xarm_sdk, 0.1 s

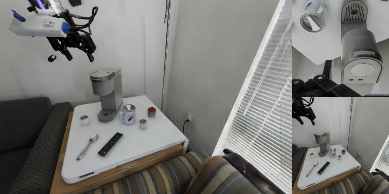R 602 103 411, 42 21 -88, -43 90 0, 89. Camera 338 -370 500, 76 48 -45, 55 -83 3
arm.set_servo_cartesian([601.6, 102.8, 411.4, 179.8, 28.0, -154.6])
arm.set_gripper_position(850)

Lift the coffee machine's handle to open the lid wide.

arm.set_servo_cartesian([636.1, 126.0, 418.7, 180.0, 32.3, -151.1])
